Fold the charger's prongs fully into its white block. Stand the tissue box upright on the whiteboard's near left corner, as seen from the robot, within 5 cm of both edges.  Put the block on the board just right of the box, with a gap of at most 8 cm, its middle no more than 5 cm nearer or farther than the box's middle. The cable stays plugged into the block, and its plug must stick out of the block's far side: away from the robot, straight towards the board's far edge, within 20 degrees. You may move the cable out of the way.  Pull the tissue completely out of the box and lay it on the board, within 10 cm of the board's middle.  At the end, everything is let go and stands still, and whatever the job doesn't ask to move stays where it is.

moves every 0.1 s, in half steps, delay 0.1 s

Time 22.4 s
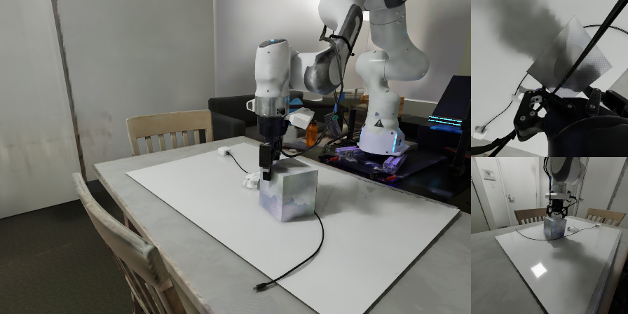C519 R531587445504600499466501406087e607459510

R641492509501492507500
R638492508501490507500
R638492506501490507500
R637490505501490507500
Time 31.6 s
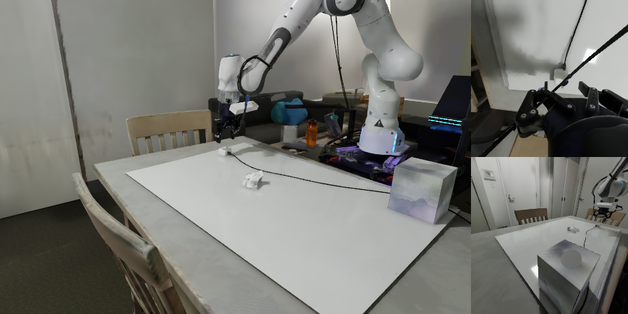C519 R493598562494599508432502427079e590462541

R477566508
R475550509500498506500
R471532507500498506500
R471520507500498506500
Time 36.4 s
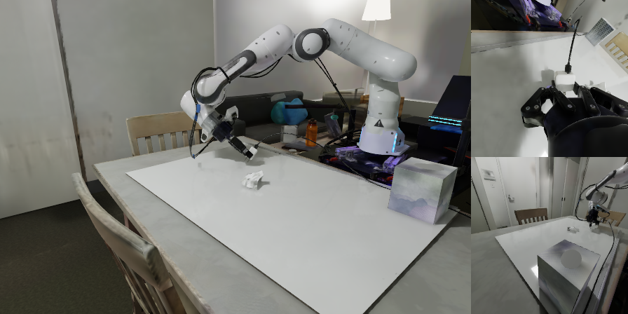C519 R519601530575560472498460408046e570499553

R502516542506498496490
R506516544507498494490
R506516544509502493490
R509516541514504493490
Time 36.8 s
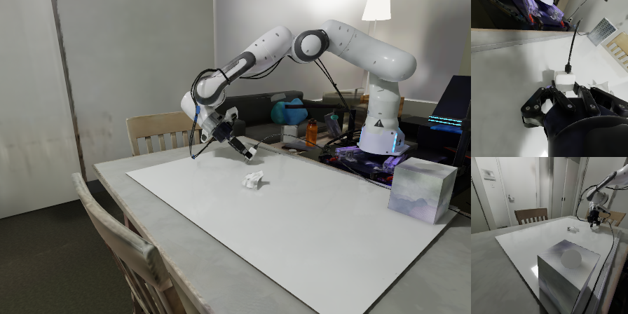C519 R519601533575560472498460408046e569500554

R509514536524508490490
R508514532534514486490
R508512527543520485490
R510512524548522483490
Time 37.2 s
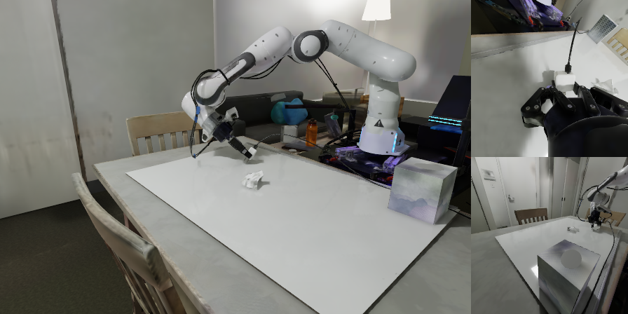C519 R519602535575560472493466406046e569500555

R509510521548520483490
R508508518546520484490
R508508518535514489490
R507510520525508491490
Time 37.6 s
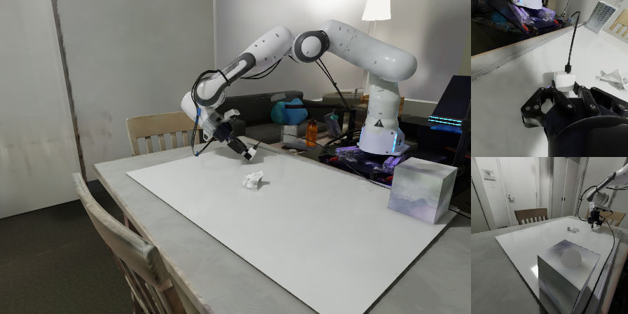C519 R519602536576561476482483403046e569500553

R506510522518506492490
R506510522516504494490
R506510522514504493490
R507510520514504493490
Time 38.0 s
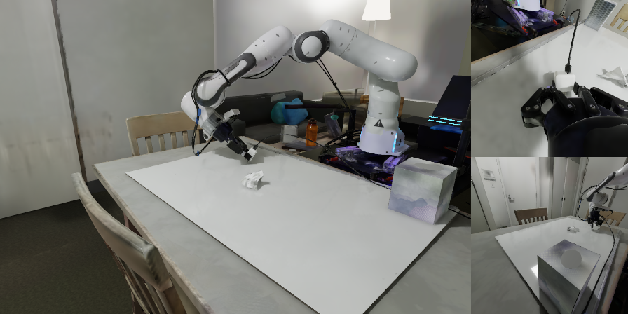C519 R520602536576561476480486403046e569500553

R506510518511502494490
R502510510508500497490
R500510504
R498510504
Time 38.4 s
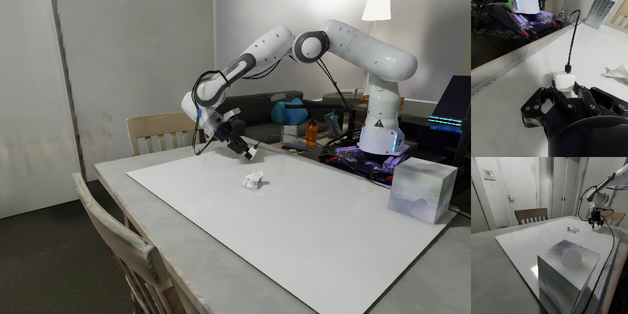C519 R520602538577560477479490403046e569501553

R498510504
R498510504
R498510504
R498510504
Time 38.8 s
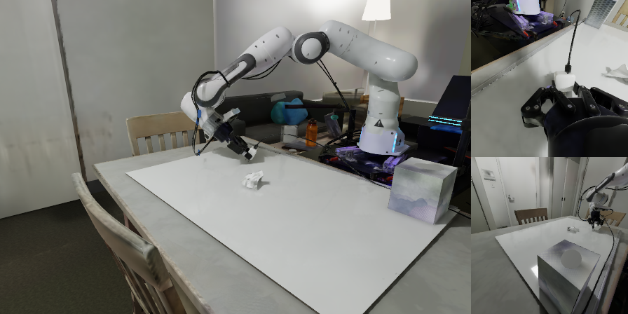C519 R520602538577560478479492403046e569501552

R498510504
R498510504
R498510504
R498508504490494504490
R498504504480488507490
R498500504463478511490
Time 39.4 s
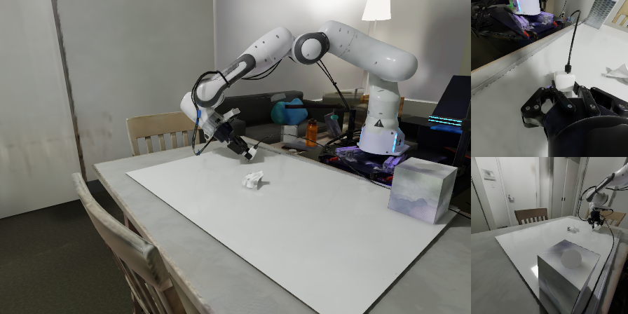C519 R520602538577560478480491402046e569502552

R499496502451472514490
R499500502452474512490
R499502502459480511490
R499508502470488509490
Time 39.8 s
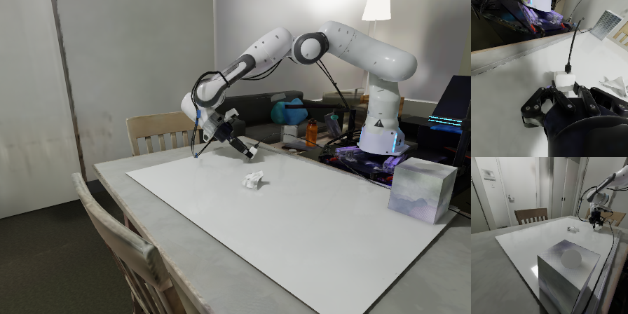C519 R521602539577559477492473404046e569502554

R499514502480492507490
R500518506487494505490
R501522509490496504490
R503522514491498505490
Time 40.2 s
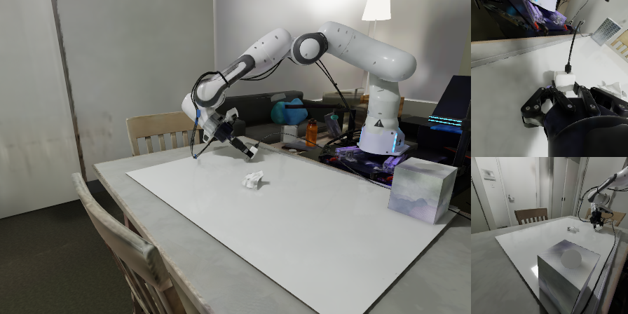C519 R521603541577558476496466406046e569502555

R503524519491498505490
R503522519491498505490
R502518516491498505490
R501518513491498505490
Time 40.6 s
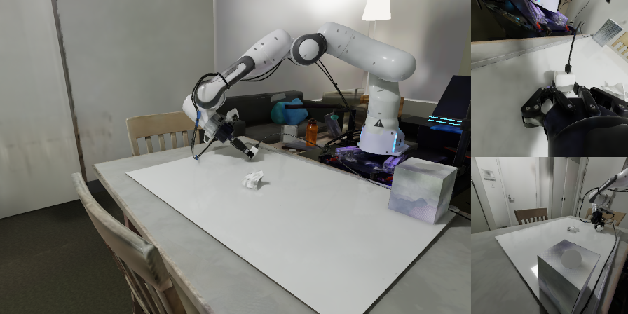C519 R522603543578558476496466406046e569503556

R501518509491498505490
R501518507493498506490
R500518506493498506490
R500518504493498506490
R500518504493498506490
R500518504493498506490
R500518504493498506490
R500518506498502504490
R500518506506506502490
R500520506517512501490
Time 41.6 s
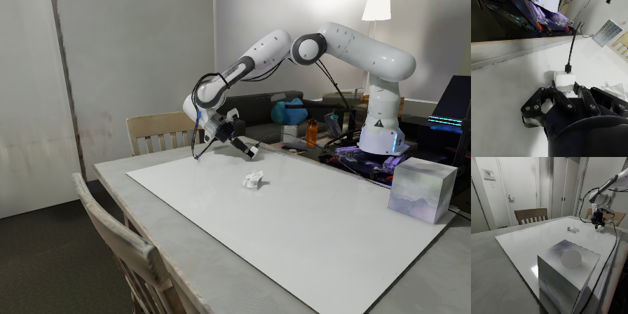C519 R522603543578558476495466406046e569503557

R501520507527518498490
R501520507532520496490
R501520507535522495490
R500518504535520495490
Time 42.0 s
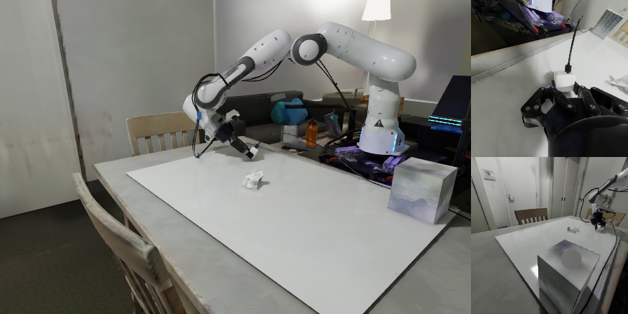C519 R522604544578558477487479403046e569503556

R501518503530520495490
R500516500520514500490
R499514497510508502490
R499512497503506503490
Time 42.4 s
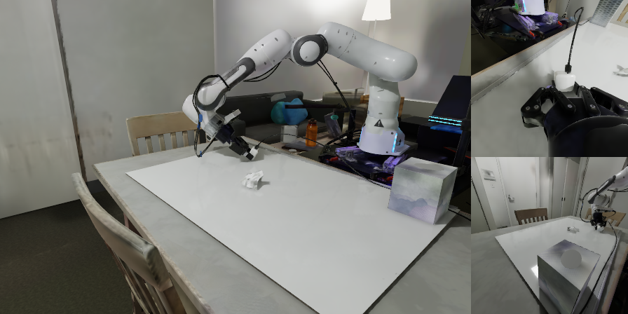C519 R522605545579559481479495402046e569503554

R499512497
R499512497
R499512497
R499512497
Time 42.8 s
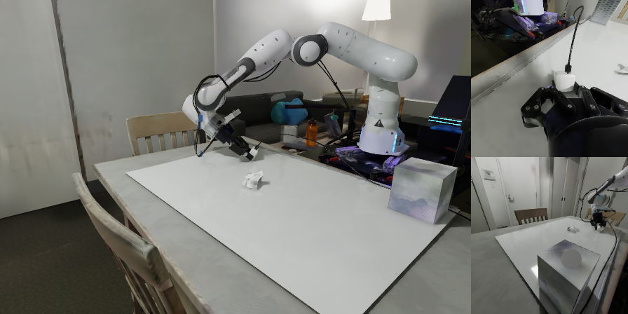C519 R522605545579559481479496402046e569502553

R499512497
R499496497499494513490
R497480497500486520490
R502460475497464538490
R507440453493446553490
R524428406486424566490
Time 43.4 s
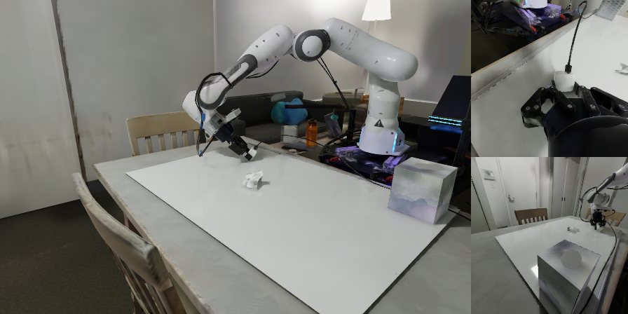C519 R519605544573567487487496401046e571496551

R547418368482408570490
R574414344477398571490
R610426340479394567490
R649454356477390555490
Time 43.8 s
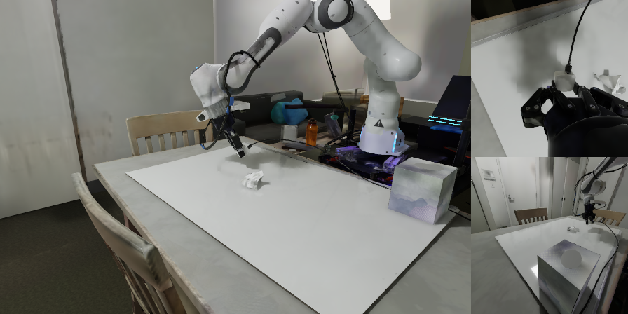C519 R508593518533594508539494408046e585469539

R672480374477386545490
R677498387472380530490
R651492387468376524490
R625476383466372518490
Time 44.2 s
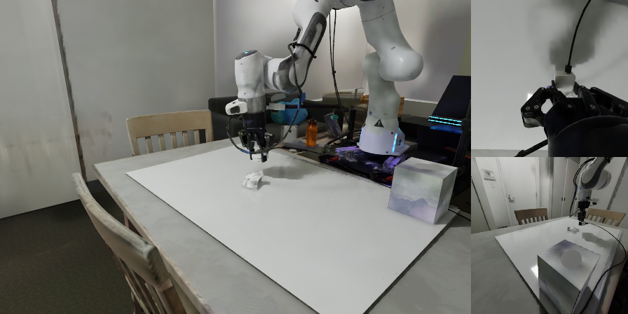C519 R526593497512599507579495439046e600453534

R607468378467370517490
R605468377469370513490
R605474379470370509490
R612486388476370505490
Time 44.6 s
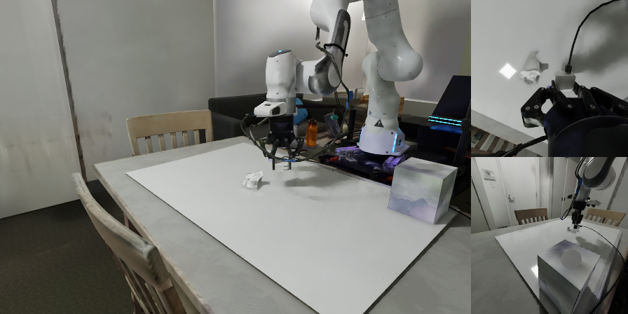C519 R542593475505600496600496502046e606449533

R614496398483368504490
R616506403488366502490
R617516406493364501490
R615520427496364500490
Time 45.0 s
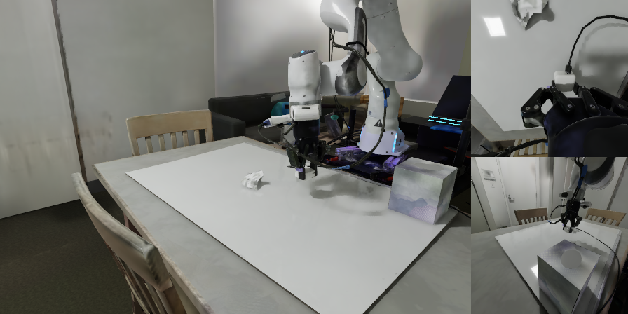C519 R558593458508599492577499563046e606450531

R612520445498364499490
R603514476498362499490
R597510501498362499490
R593506521498366499490
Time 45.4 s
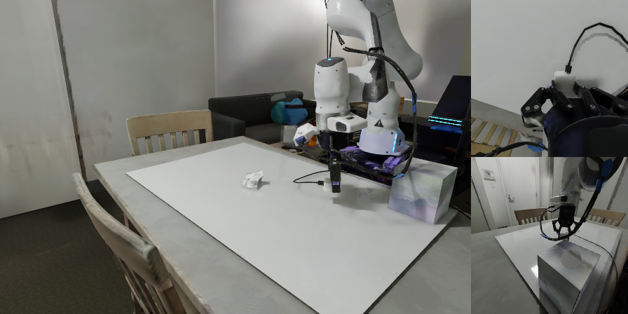C519 R577598449513599499511500599046e604452527

R596504536500368500490
R592498549500384500490
R589494557500398500490
R579488565499416502490
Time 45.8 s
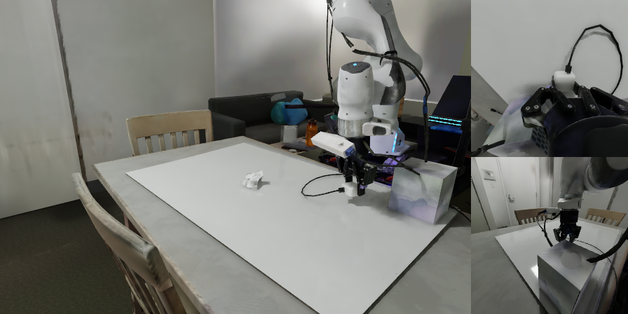C519 R590600451513599505459501591046e604452527

R570484572500428504490
R552486567500444506490
R541492558499456508490
R525500545499472508490
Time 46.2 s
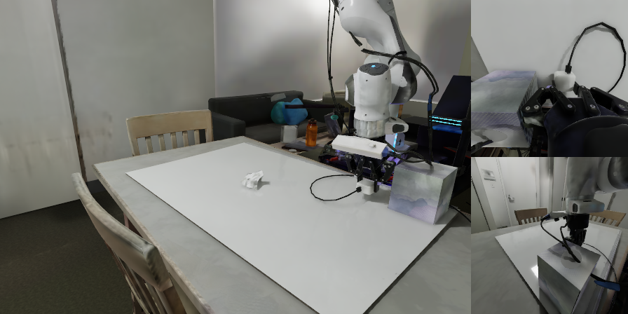C519 R601601457513599509432502573046e607450529

R515506537497482507490
R507510525498488506490
R500514520498490506490e499500502
R498516514498494506490
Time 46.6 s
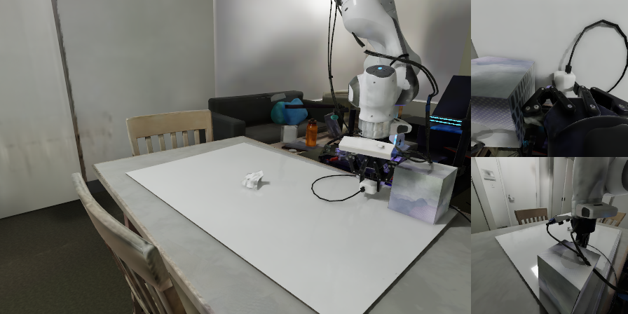C519 R604603461510599510426501567046e608449529

R502518510
R507516505
R507512503
R506506502
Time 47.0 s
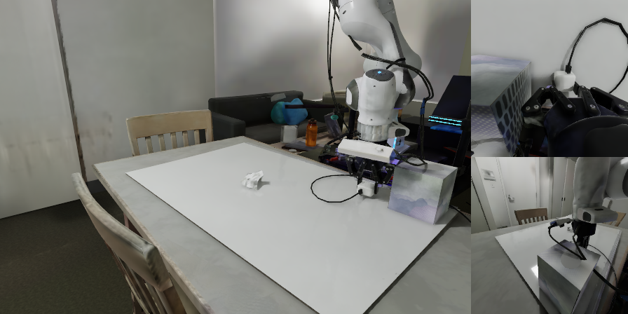C519 R603605462509599510426500567046e607450529

R504502502
hold
hold
R503498499497498501524
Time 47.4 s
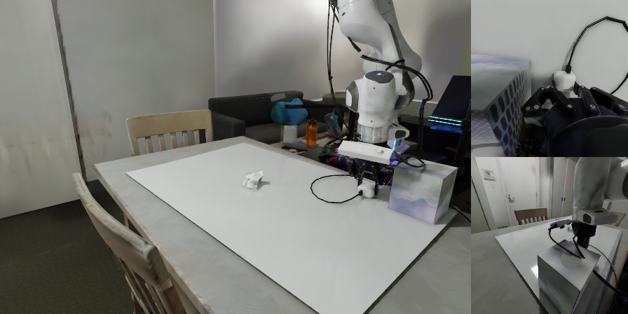C519 R604606463509599510426500567046e606451528

R503498499497498501524
R502498501497498501524
R503498503499498502518
R504498506499498502509
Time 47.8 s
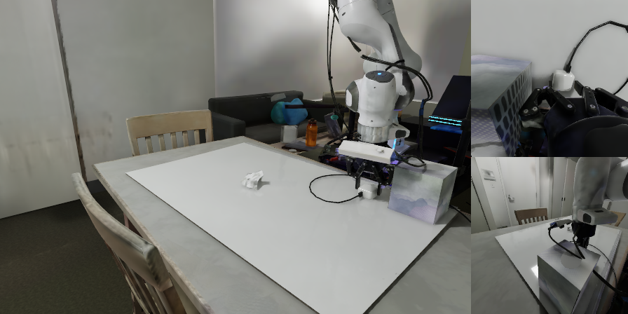C519 R604606462509599509425501566065e606451528

R502498505
R500496504
R498496504
R497496503
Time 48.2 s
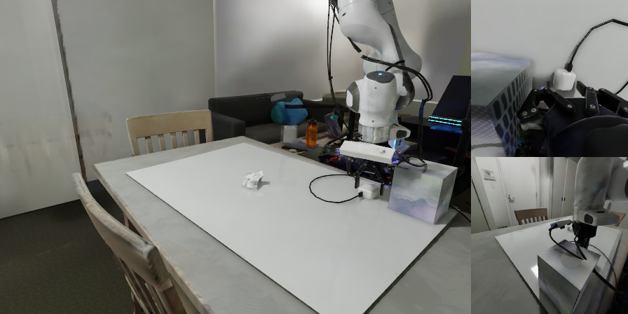C519 R604606462509599509425501566070e606451528

R497496503
R497496503
R497496501
hold
hold
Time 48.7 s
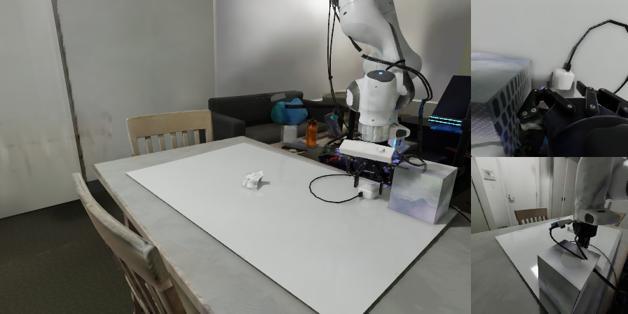C519 R604606463508599509425500566070e607450528

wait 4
R501486498
R500472496
R490448492
R482428490
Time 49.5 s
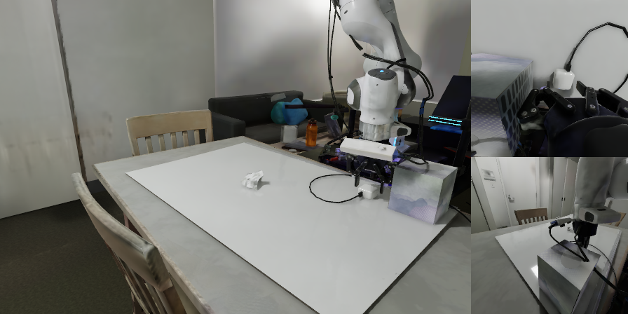C519 R604604461508599508425501566070e608449529

R467412486
R454402481
R448406474504496500500e532476533
R448412468505496498500e512488529
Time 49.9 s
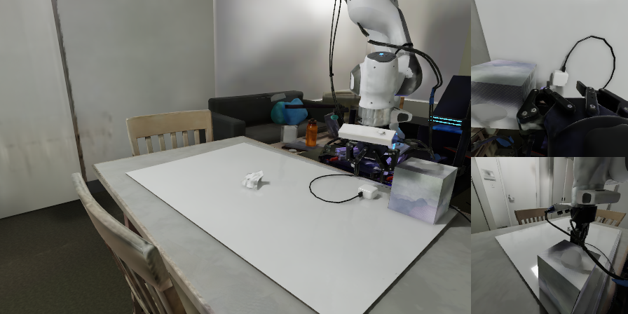C519 R599591457506600507426499567070e615444533

R466440477504496495500
R483464484502498490500
R496482494502498490500
R503490497500496489500
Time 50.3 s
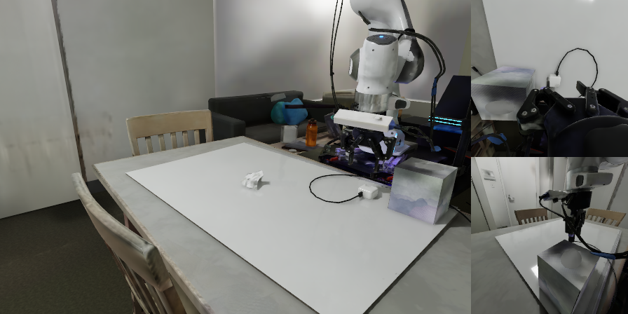C519 R594584455504600509426497567070e617443536

R506492496500496489500
R506492496500496489500
R504492495501498492500
R503496493500498494500
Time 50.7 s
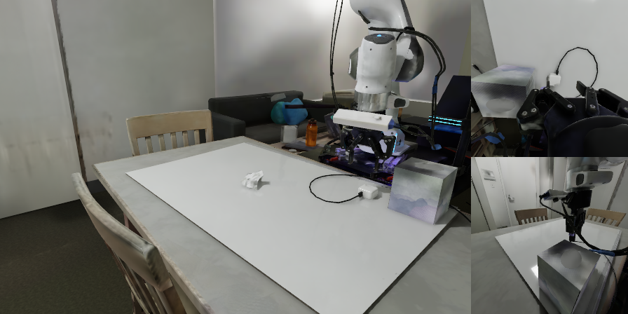C519 R594584455506599509425499566070e617443536

R502498494
R502500496
hold
hold
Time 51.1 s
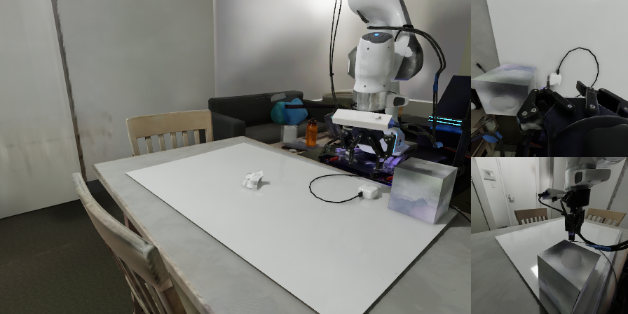C519 R594583454508599509425500566070e616443536

hold
hold
hold
hold
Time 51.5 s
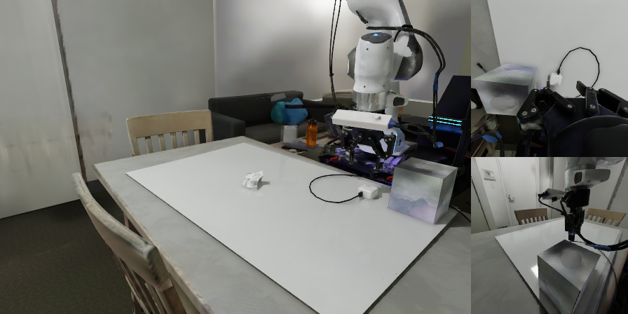C519 R595583454509599509425501566070e615443536

hold
hold
hold
hold
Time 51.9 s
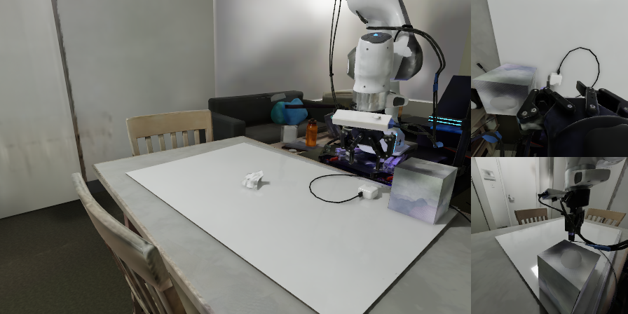C519 R595583454509599509425501566070e615443536

hold
hold
hold
hold
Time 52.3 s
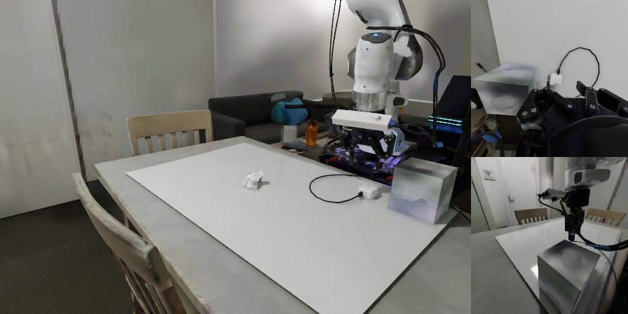C519 R595583454509599509425501566070e615443536

hold
hold
hold
hold
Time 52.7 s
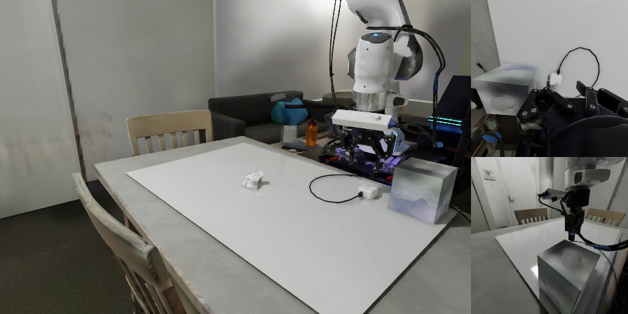C519 R595583454509599509425501566070e615443536

done
